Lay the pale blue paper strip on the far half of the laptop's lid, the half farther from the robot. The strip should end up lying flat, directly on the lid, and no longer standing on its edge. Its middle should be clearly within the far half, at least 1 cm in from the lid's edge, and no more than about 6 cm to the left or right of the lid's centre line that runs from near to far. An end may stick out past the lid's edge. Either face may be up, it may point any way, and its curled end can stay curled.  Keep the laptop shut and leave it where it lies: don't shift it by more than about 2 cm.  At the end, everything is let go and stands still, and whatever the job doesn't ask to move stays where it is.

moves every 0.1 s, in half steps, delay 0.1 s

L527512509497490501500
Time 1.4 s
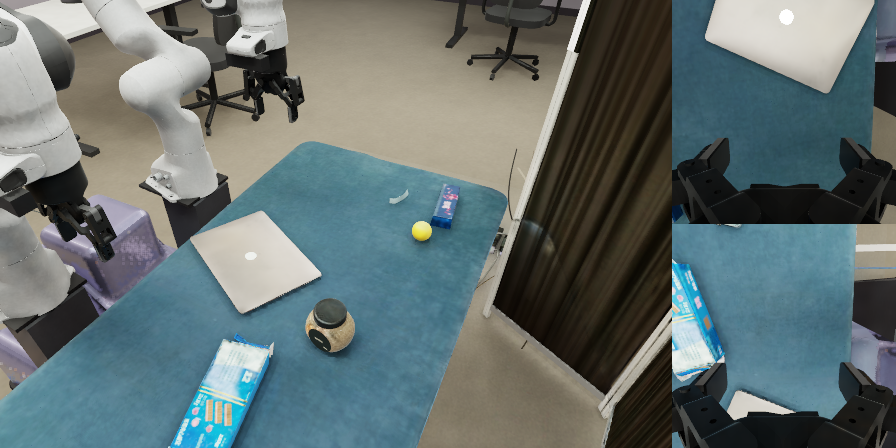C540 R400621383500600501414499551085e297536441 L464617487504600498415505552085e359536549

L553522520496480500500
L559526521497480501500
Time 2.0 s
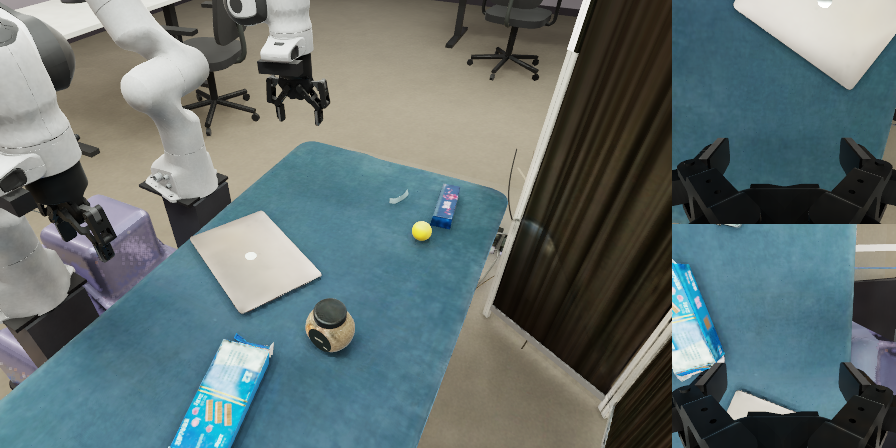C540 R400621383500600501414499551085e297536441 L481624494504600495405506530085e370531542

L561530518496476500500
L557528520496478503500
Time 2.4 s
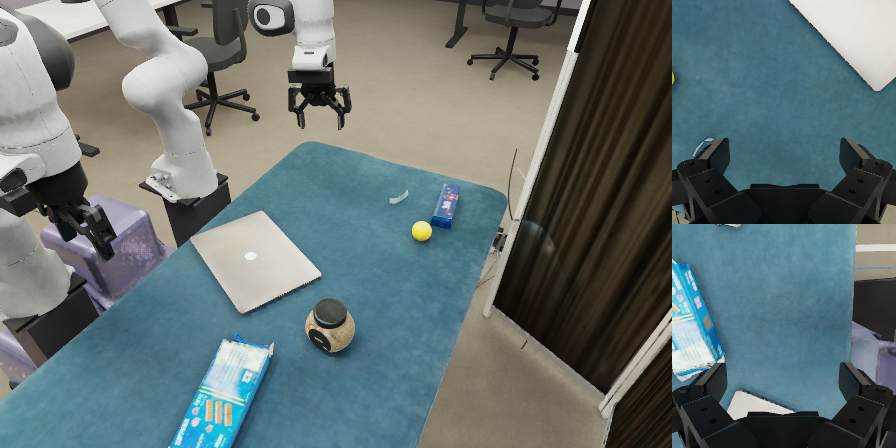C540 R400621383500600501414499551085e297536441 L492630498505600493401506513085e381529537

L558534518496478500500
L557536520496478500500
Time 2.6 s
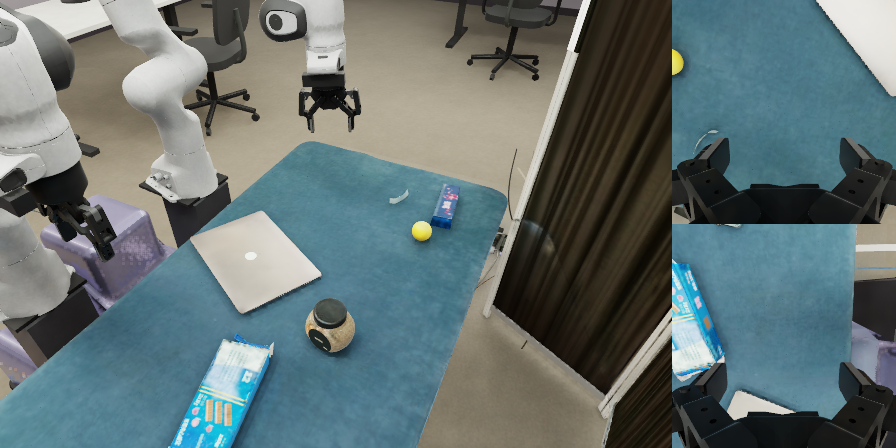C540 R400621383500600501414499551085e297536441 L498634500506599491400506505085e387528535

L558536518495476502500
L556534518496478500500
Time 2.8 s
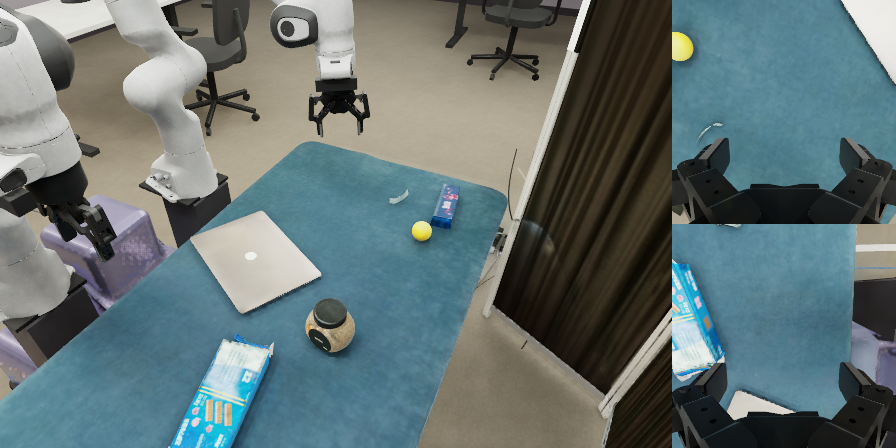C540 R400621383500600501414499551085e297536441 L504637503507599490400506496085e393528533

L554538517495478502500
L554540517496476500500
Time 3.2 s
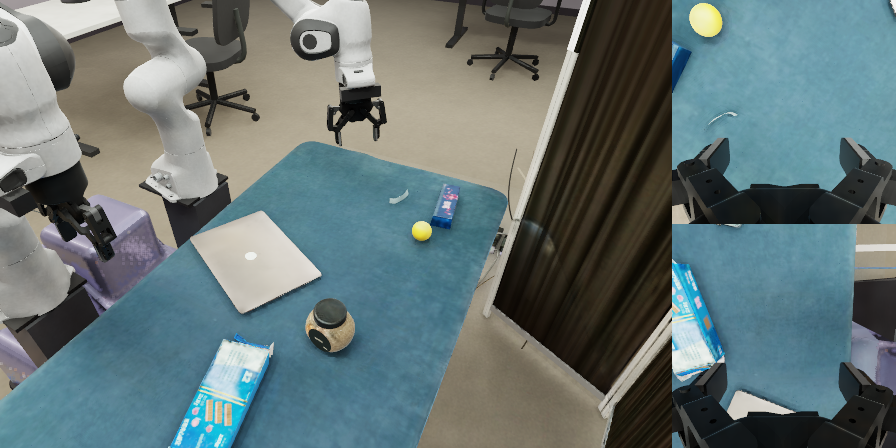C540 R400621383500600501414499551085e297536441 L515646507508599489402506479085e406529530

L552542518495476502500
L552544518496478503500
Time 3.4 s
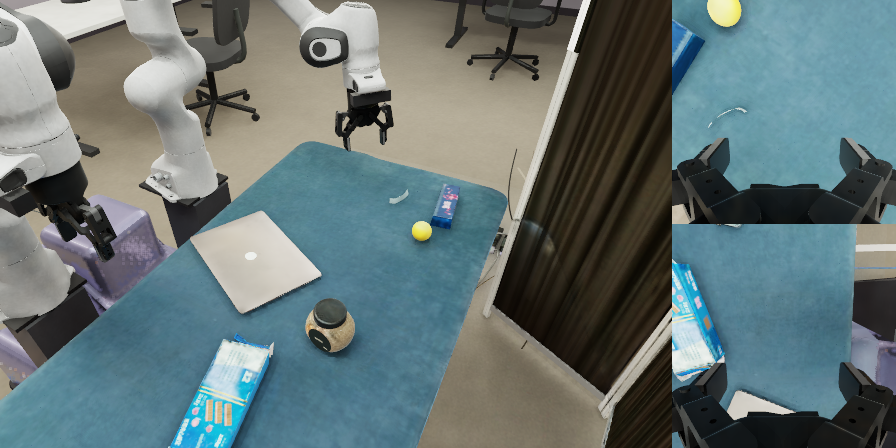C540 R400621383500600501414499551085e297536441 L520650509509599487405505470085e412531528

L553548516497478501500
L551548515496476500500
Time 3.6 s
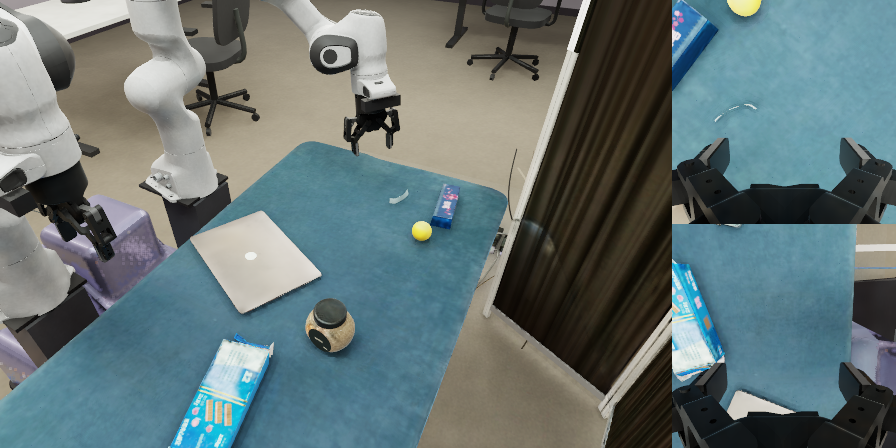C540 R400621383500600501414499551085e297536441 L525654510509599487407504462085e418533526

L547548517496478500500
L545550517496478500500
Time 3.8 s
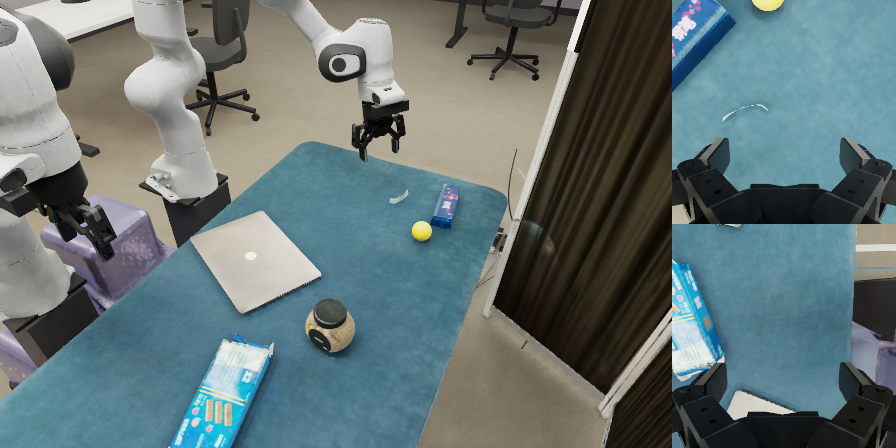C540 R400621383500600501414499551085e297536441 L529660512510599487411503454085e424535525

L545550512496476500500
L539550511496478500500
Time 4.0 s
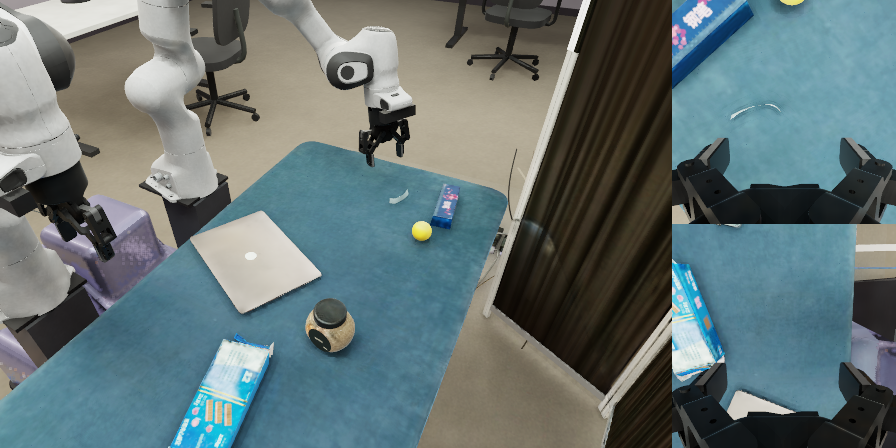C540 R400621383500600501414499551085e297536441 L534665514512598486415503447085e430538524

L525532508497488501500
L521524504497490501500
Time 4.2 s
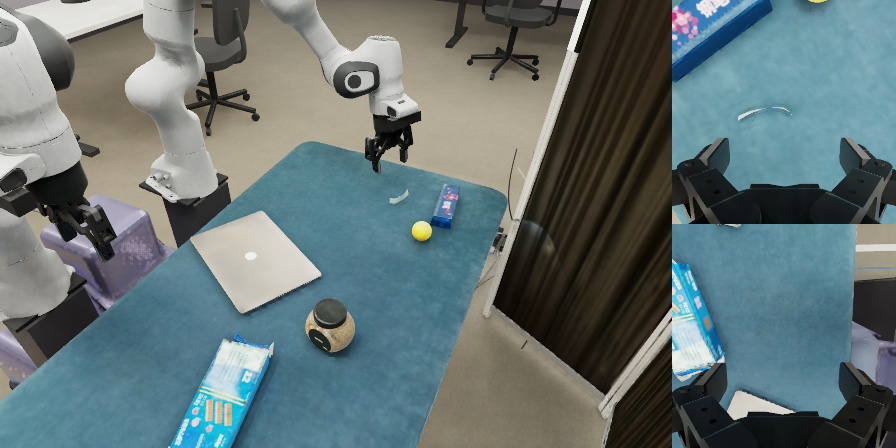C540 R400621383500600501414499551085e297536441 L537669515512598486418502442085e433540523

L519520503496490500500
L520530506497490501500
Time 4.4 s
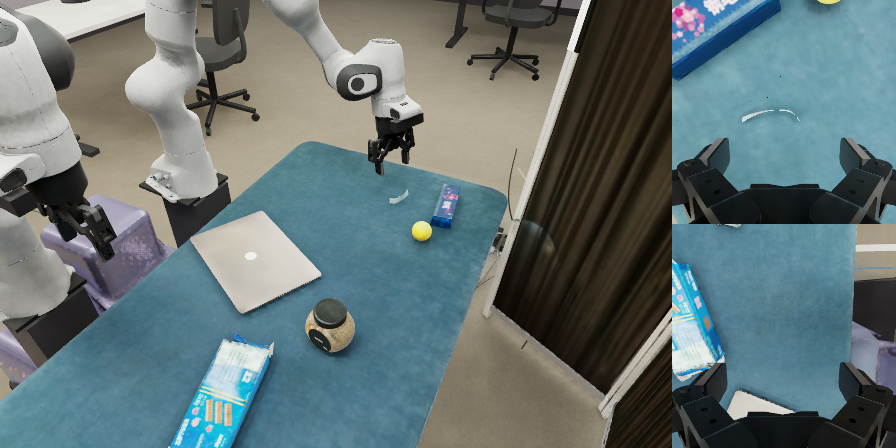C540 R400621383500600501414499551085e297536441 L538670515513598485421501439085e436542523

L515528506498492499500
L513516500498492499500
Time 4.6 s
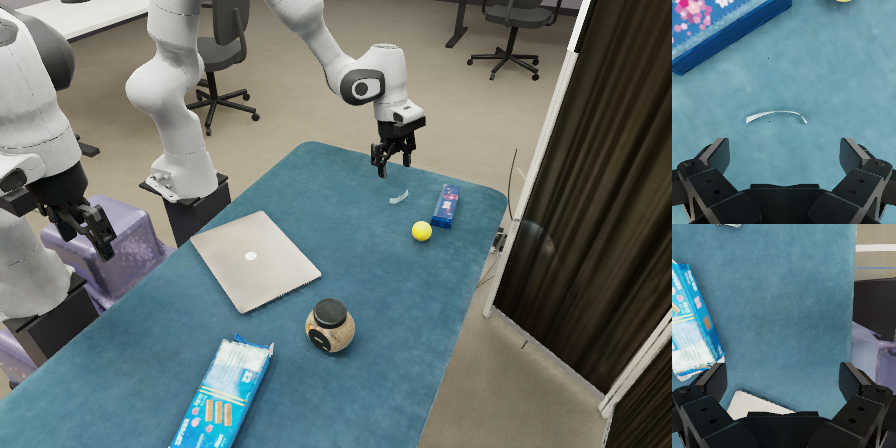C540 R400621383500600501414499551085e297536441 L540674516513598485423501437085e438543522

L511512501498494499500
L510514503500496500500
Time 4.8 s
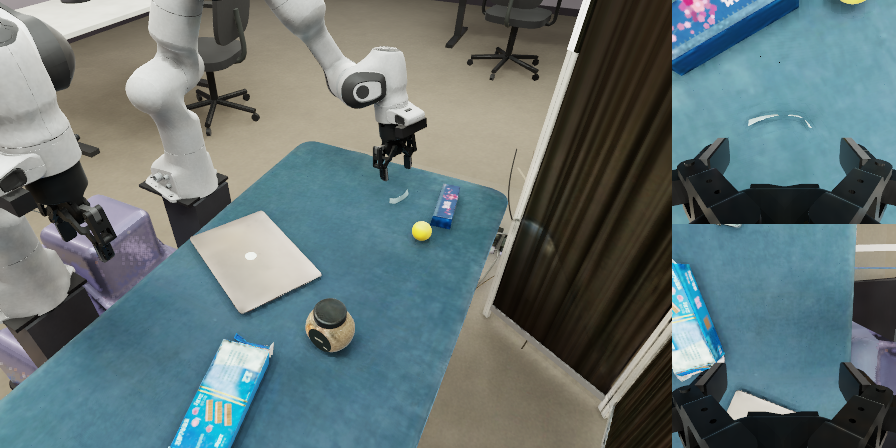C540 R400621383500600501414499551085e297536441 L541675516514598485424501435085e439544522

L510514503500494500500
L509514500497494501500
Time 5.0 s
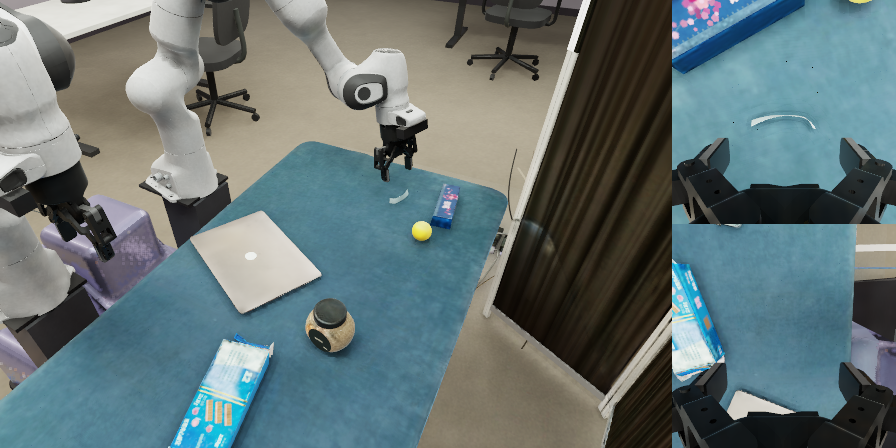C540 R400621383500600501414499551085e297536441 L542676517514598485425501433085e441545522

L508512502
L506508501
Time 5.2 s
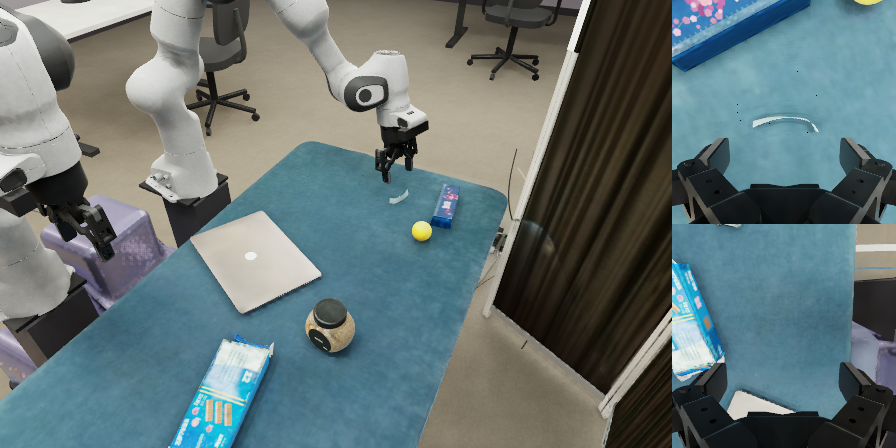C540 R400621383500600501414499551085e297536441 L542677517514598485426500432085e441546522

hold
hold
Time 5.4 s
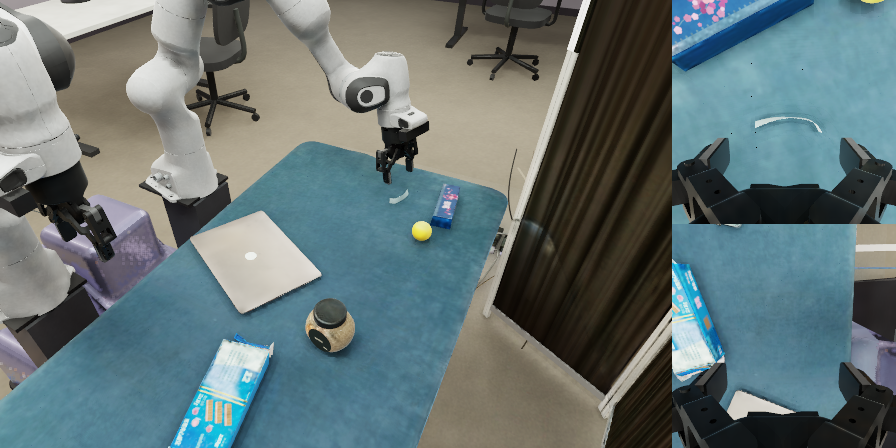C540 R400621383500600501414499551085e297536441 L543677517514598485426500432085e442546522

hold
hold
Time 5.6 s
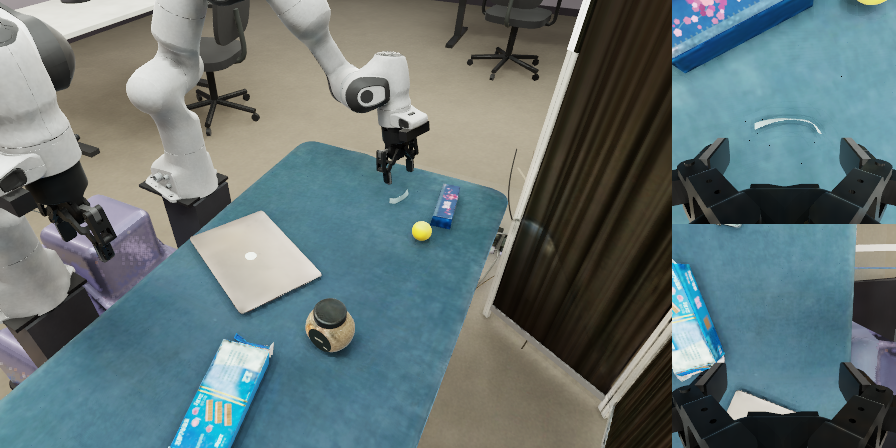C540 R400621383500600501414499551085e297536441 L543677517514598484426500432085e442546522

hold
L501526494
L505550487500504500500
L506564488
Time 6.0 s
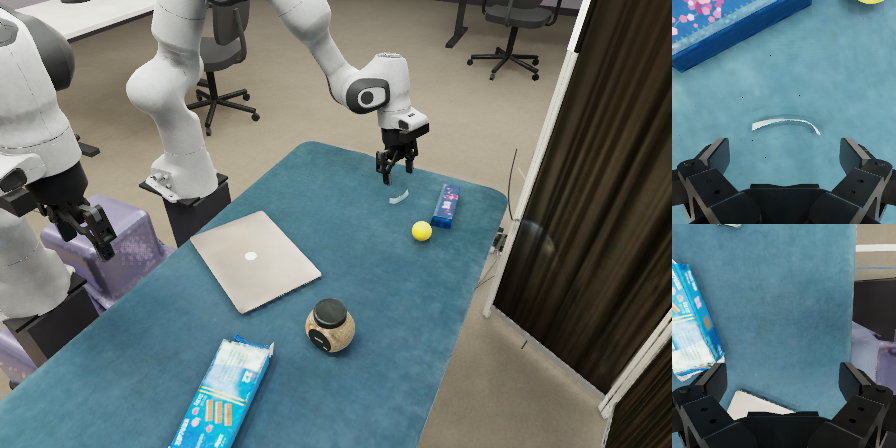C540 R400621383500600501414499551085e297536441 L542682516513598484425499433085e445549522

L509556491
L508536497
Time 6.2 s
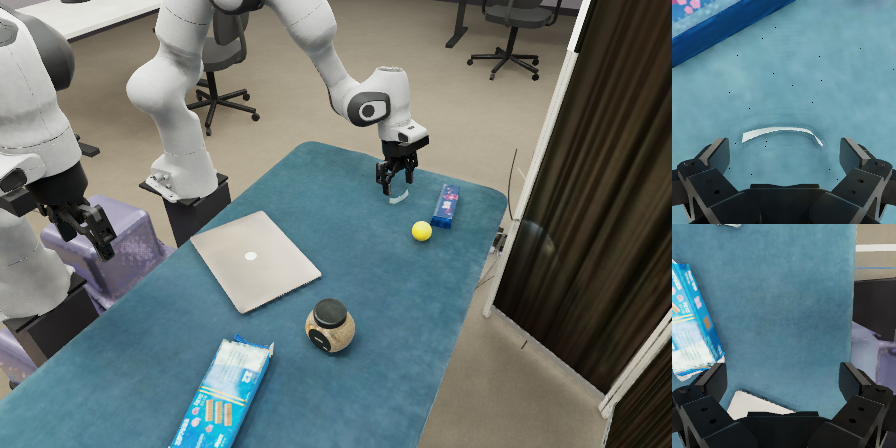C540 R400621383500600501414499551085e297536441 L543688515513598484425500434085e448552521

L506530496
L505516496500500500479
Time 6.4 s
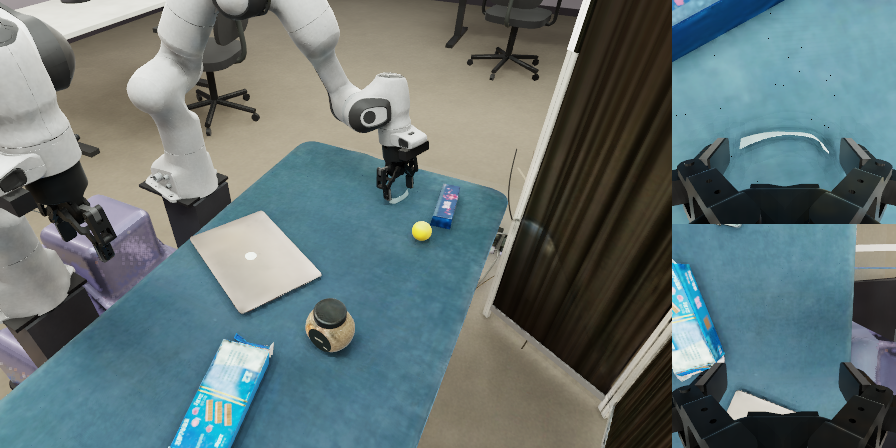C540 R400621383500600501414499551085e297536441 L544691515513598484425499434085e450554521

L503504499500500500479
L502496501501500498482
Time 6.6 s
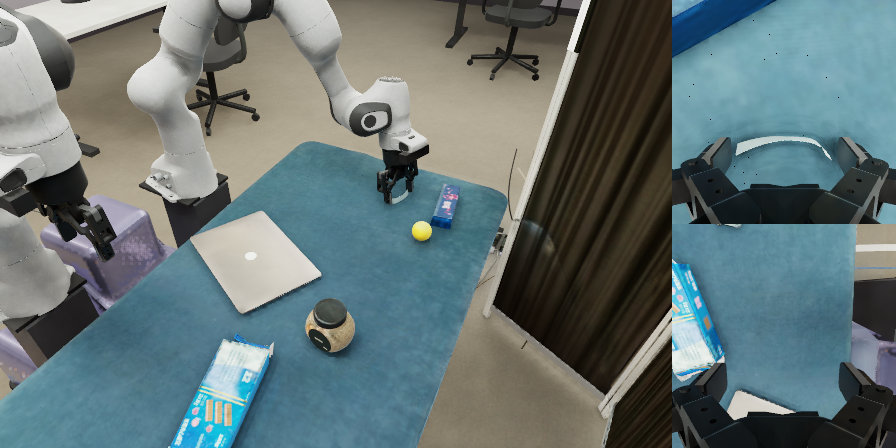C540 R400621383500600501414499551085e297536441 L544692514513598484425499434072e451554521

L499498502500500500492
hold
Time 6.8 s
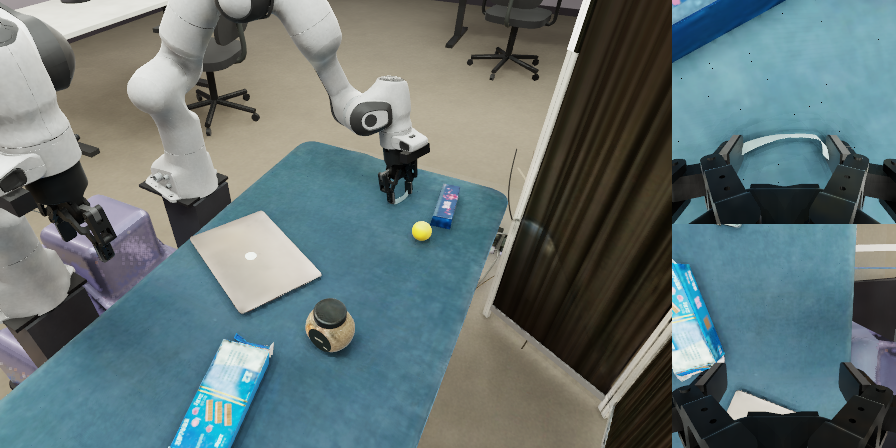C540 R400621383500600501414499551085e297536441 L544692514513598484425500434064e451554521

hold
hold
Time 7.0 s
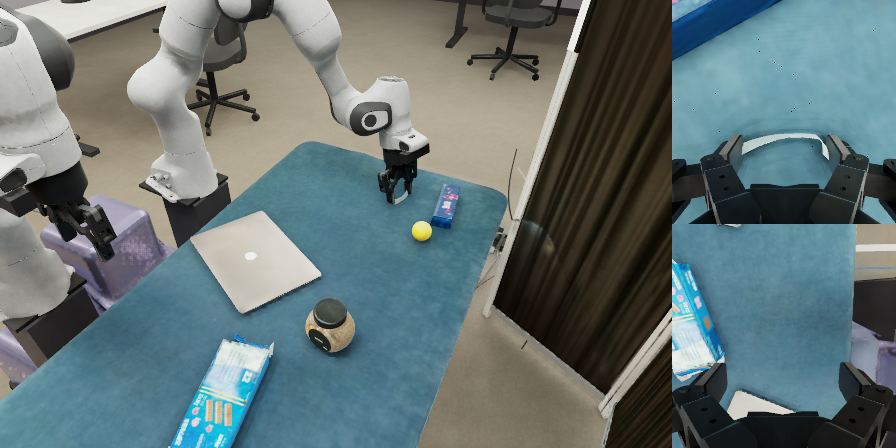C540 R400621383500600501414499551085e297536441 L544692514513598484425499434064e450554521

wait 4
L500482500
L500466500
L488442492507492513500
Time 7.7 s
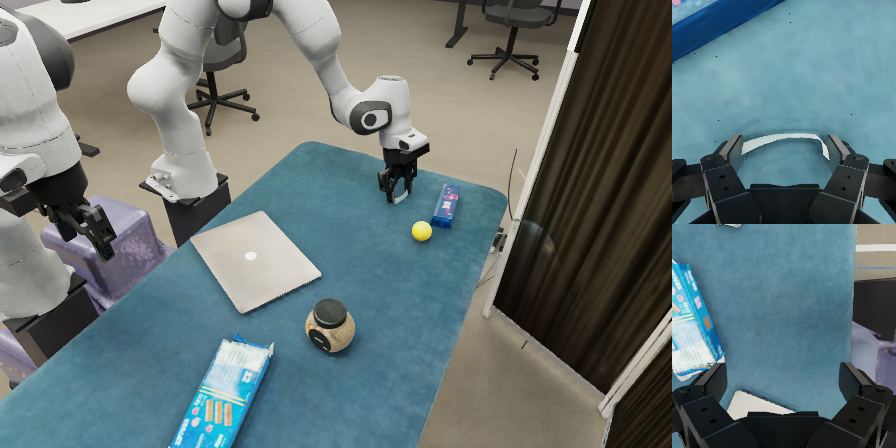C540 R400621383500600501414499551085e297536441 L544689514514598484425500434064e449553521

L479434485511482526500
L486458484511488519500
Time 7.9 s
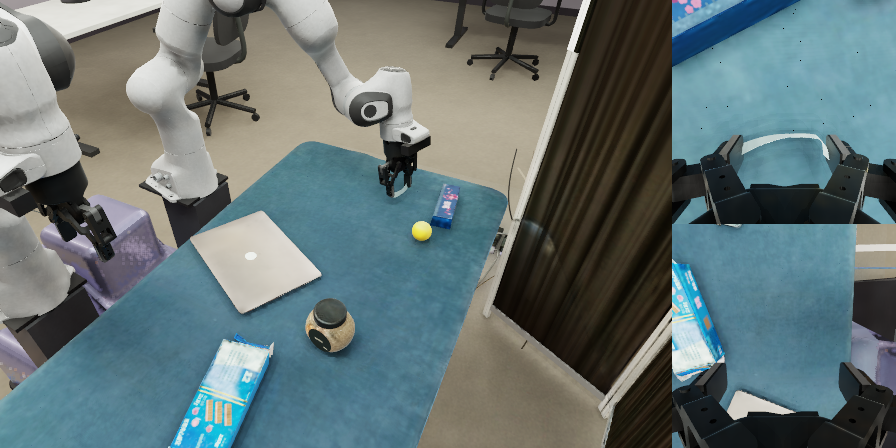C540 R400621383500600501414499551085e297536441 L541682513506599488429496429064e445550519

L502488496504496505500
L498514513
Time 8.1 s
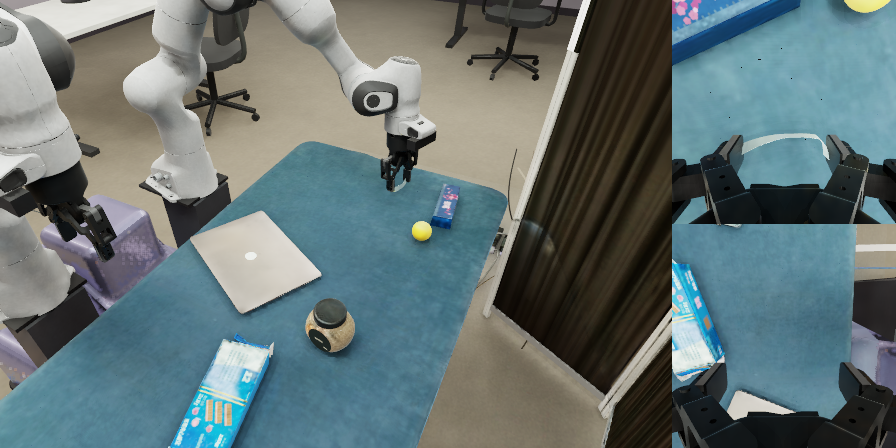C540 R400621383500600501414499551085e297536441 L542680512504599490431495428064e444549517

L500508504
L505496494
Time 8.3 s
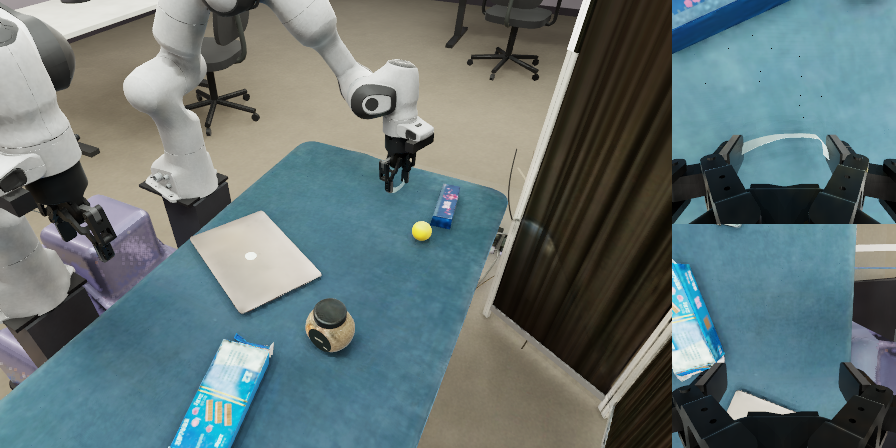C540 R400621383500600501414499551085e297536441 L541681513504599490431496428064e445549517

L502498496
hold
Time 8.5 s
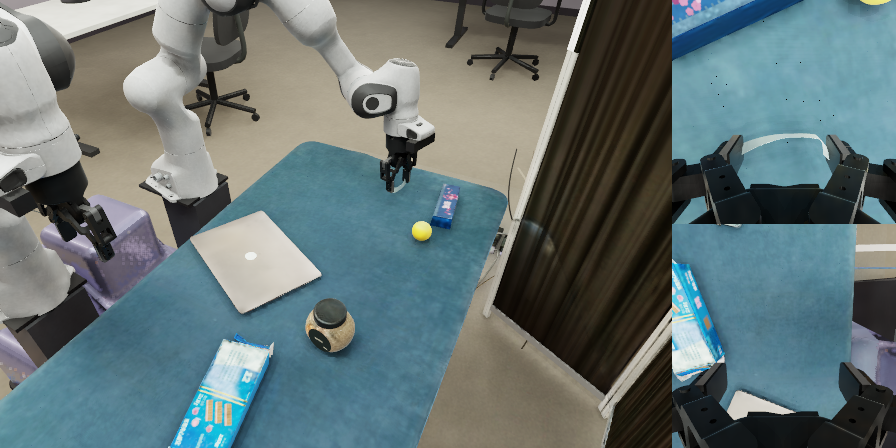C540 R400621383500600501414499551085e297536441 L541681512504599490431495428064e444549517

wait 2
L478492482503496508500
L457484462505490516500
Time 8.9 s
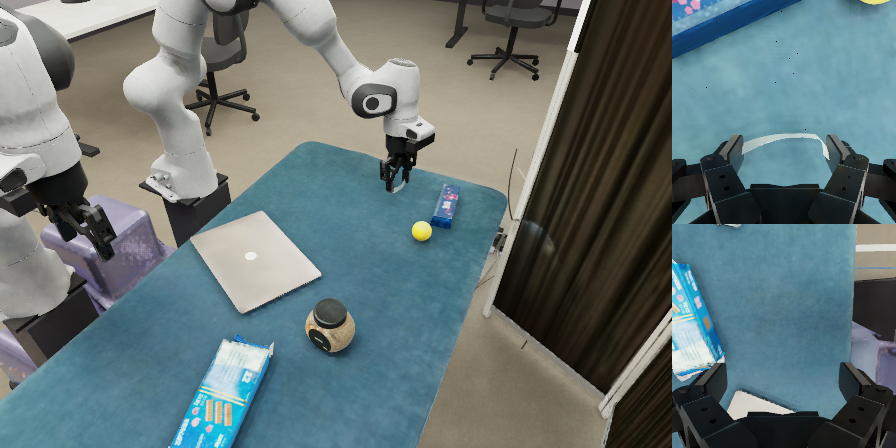C540 R400621383500600501414499551085e297536441 L540681512502599490432494427064e444549516

L449478456509490518500
L451478459510490516500
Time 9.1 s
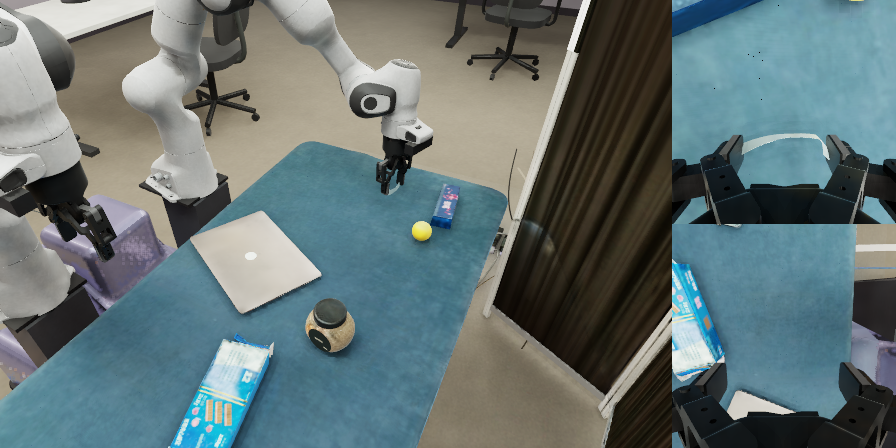C540 R400621383500600501414499551085e297536441 L535678505496600492435492424064e442547515

L448486466509488518500
L443484457509488518500
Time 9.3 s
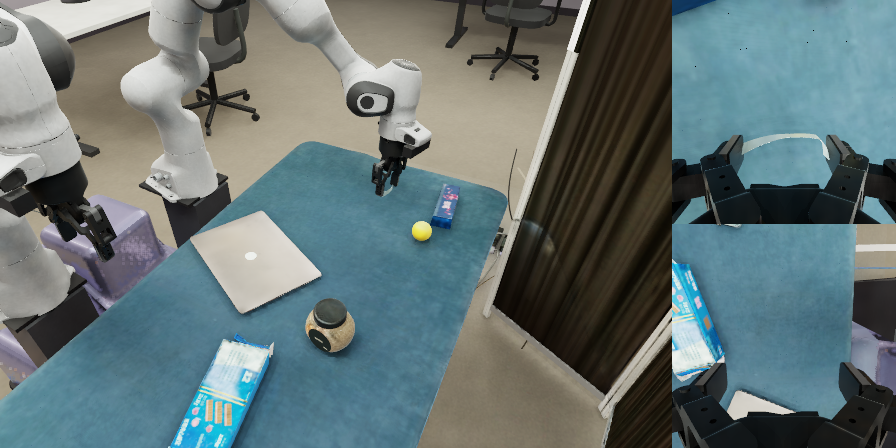C540 R400621383500600501414499551085e297536441 L529677502490599495439490421064e439546513

L465486471506494510500
L466490474508494511500
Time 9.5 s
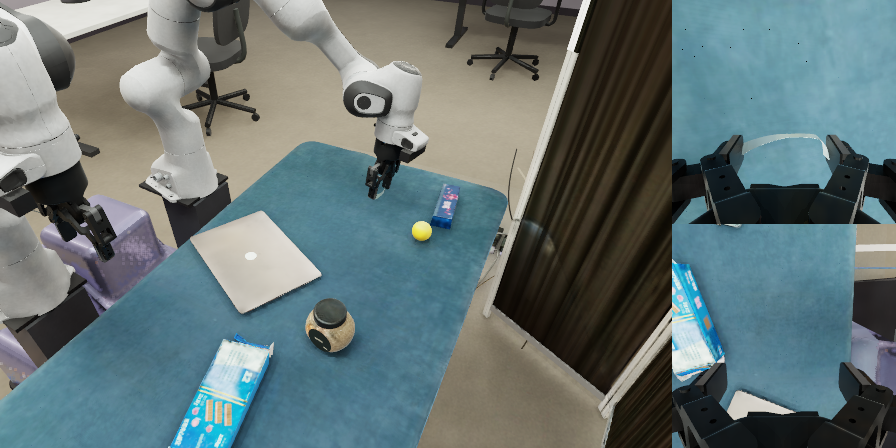C540 R400621383500600501414499551085e297536441 L525676497485599497442489419064e438545512

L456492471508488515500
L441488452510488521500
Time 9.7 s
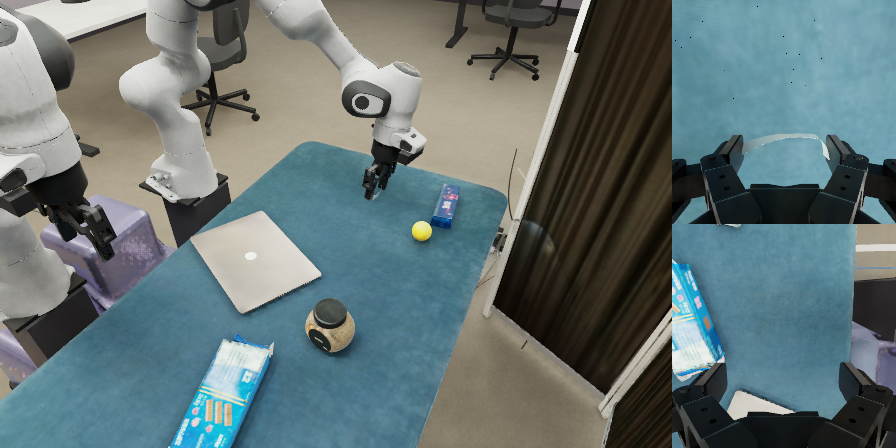C540 R400621383500600501414499551085e297536441 L521676495480598499446488417064e437545510

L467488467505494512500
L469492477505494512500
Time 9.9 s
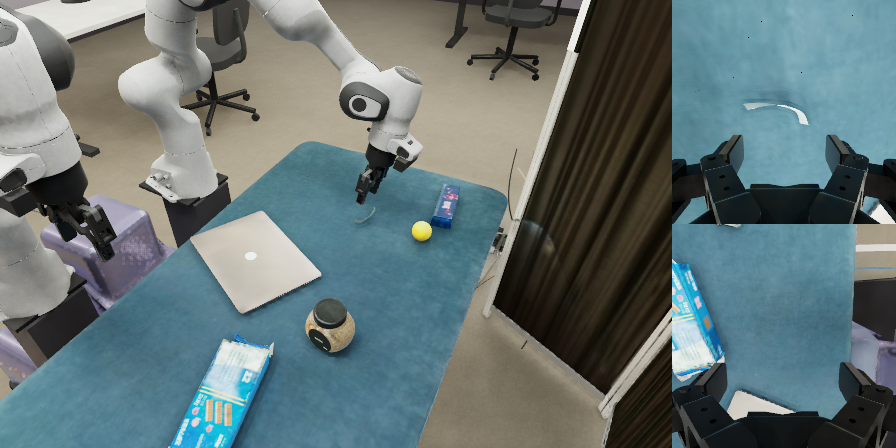C540 R400621383500600501414499551085e297536441 L516674490475597500449487415064e436545509

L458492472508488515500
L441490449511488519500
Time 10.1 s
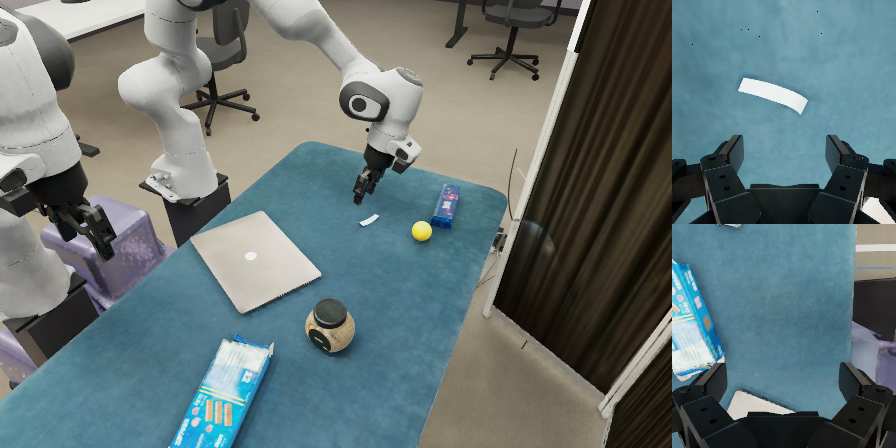C540 R400621383500600501414499551085e297536441 L512674488469595501454486412064e435545508

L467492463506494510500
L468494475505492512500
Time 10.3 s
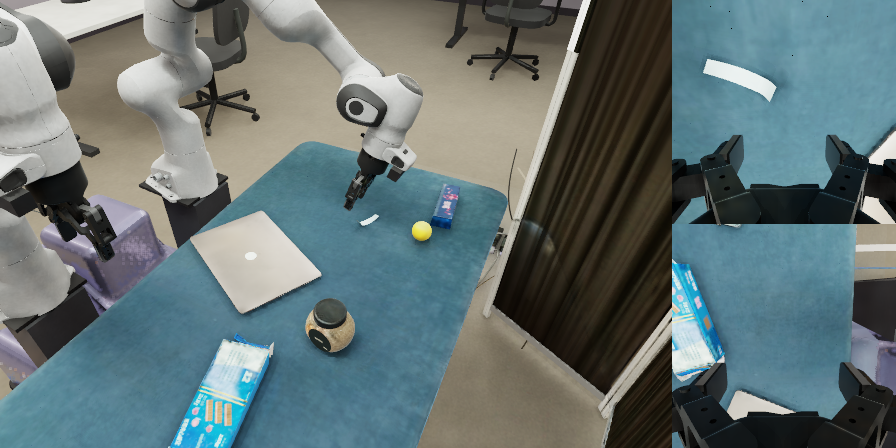C540 R400621383500600501414499551085e297536441 L507673482465594503456487411064e435545507

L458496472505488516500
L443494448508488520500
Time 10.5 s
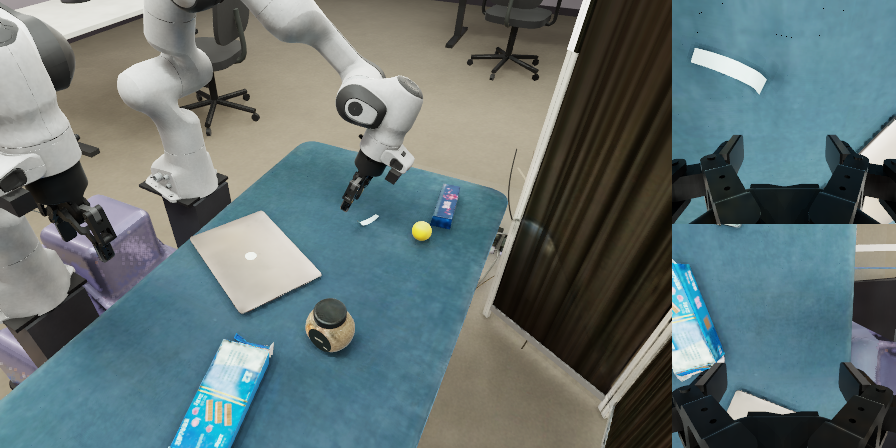C540 R400621383500600501414499551085e297536441 L503672481459591503461486409064e434545506

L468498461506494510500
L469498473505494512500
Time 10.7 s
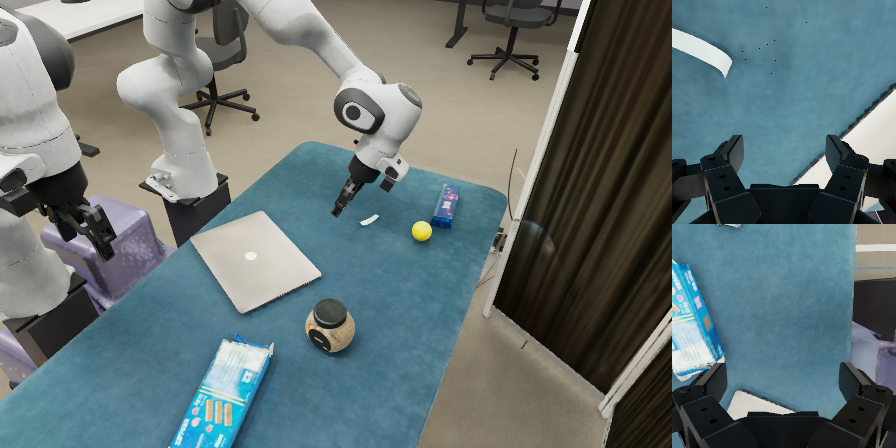C540 R400621383500600501414499551085e297536441 L498672475455589504464486408064e434545504

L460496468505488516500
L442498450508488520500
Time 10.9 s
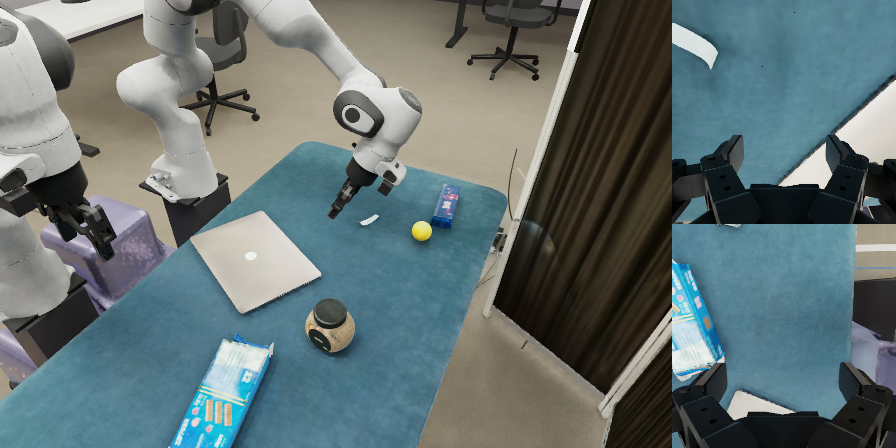C540 R400621383500600501414499551085e297536441 L494672473450586504469486406064e434546503

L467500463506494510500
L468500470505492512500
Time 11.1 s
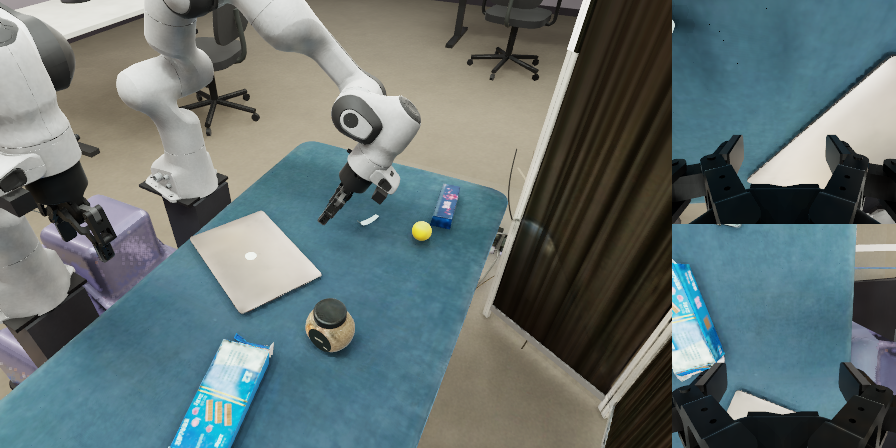C540 R400621383500600501414499551085e297536441 L489672468446584505472487405064e435547502

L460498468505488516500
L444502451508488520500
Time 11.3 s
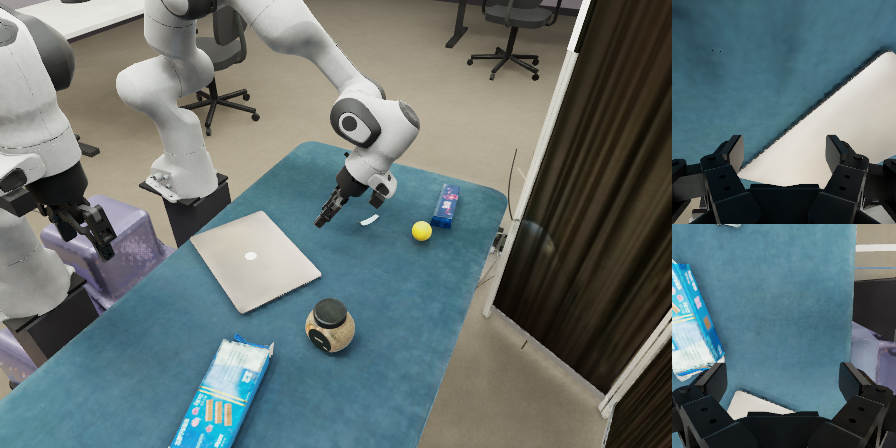C540 R400621383500600501414499551085e297536441 L485672465441581503477487403064e435548500

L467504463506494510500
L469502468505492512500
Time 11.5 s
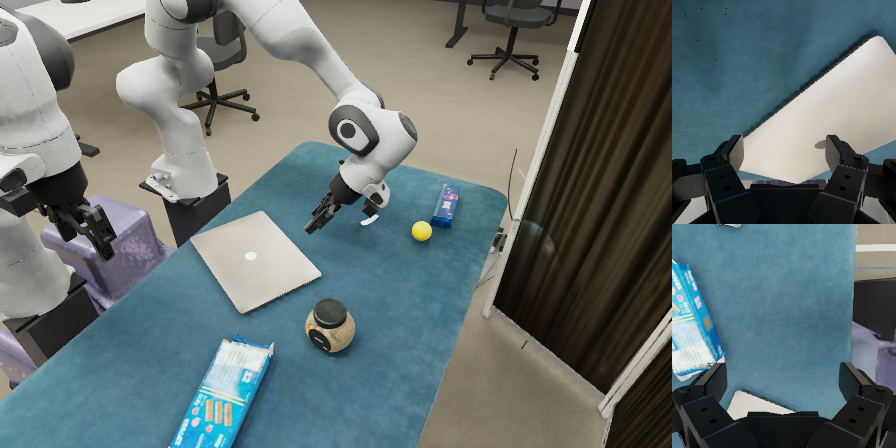C540 R400621383500600501414499551085e297536441 L481673460437578504480489403064e435549499

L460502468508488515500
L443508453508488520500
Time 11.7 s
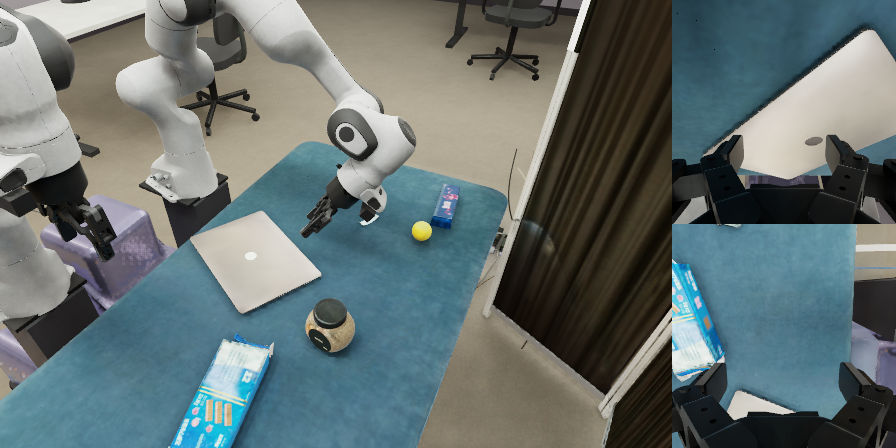C540 R400621383500600501414500551085e297536441 L477672458433574503485490402064e436550497

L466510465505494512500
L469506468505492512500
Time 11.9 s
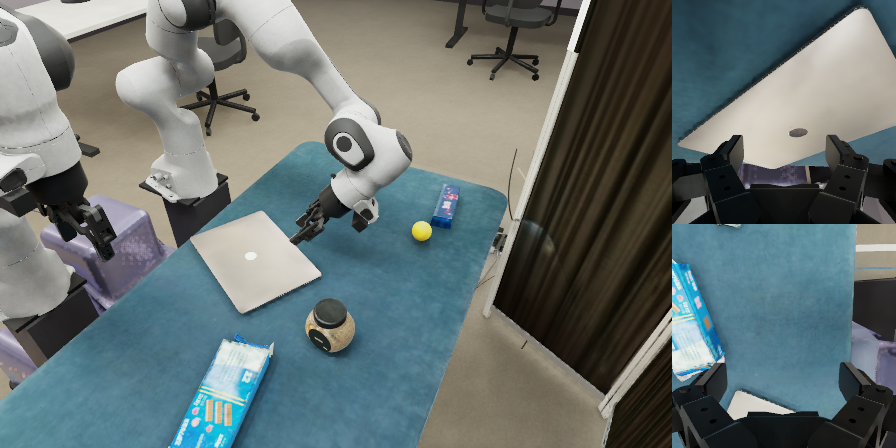C540 R400621383500600501414500551085e297536441 L472674453429570503488492401064e437552495

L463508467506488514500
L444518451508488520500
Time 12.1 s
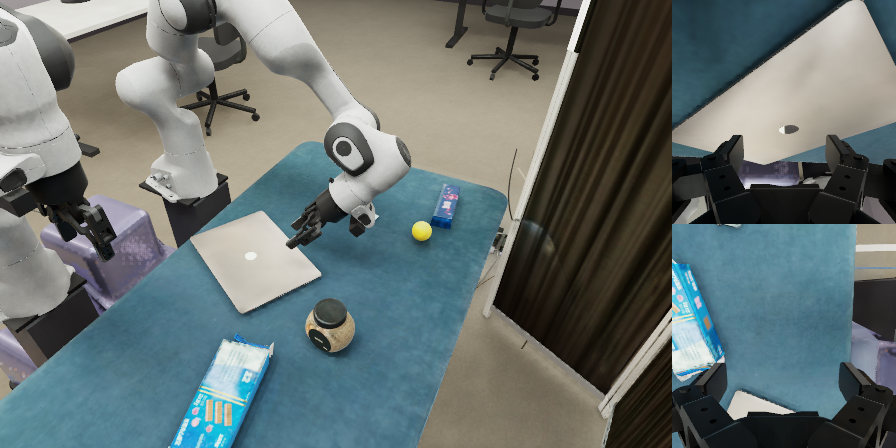C540 R400621383500600501414500551085e297536441 L468674450425567501493493400064e437554494

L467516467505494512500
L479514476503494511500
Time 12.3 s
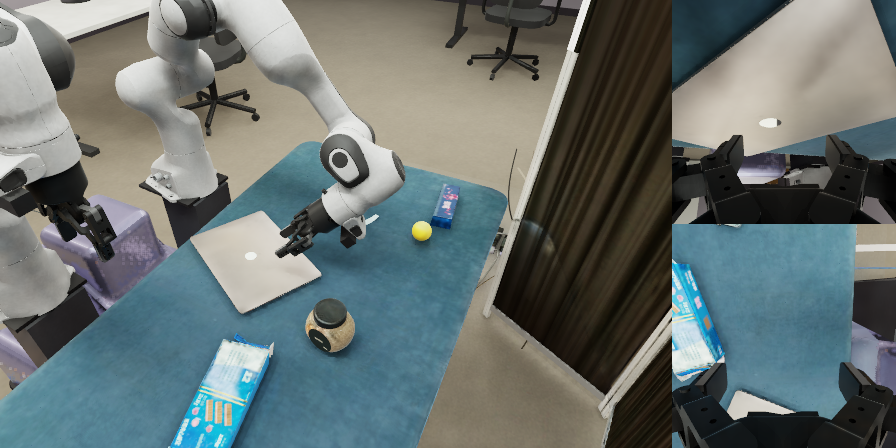C540 R400621383500600501414500551085e297536441 L463678445422562501496496400064e438556492

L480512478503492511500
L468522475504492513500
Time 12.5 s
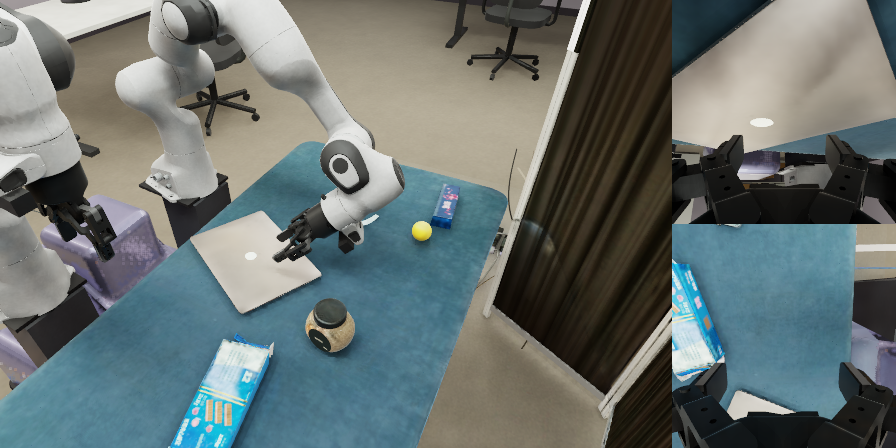C540 R400621383500600501414500551085e297536441 L461678444420559499499497400064e439558490

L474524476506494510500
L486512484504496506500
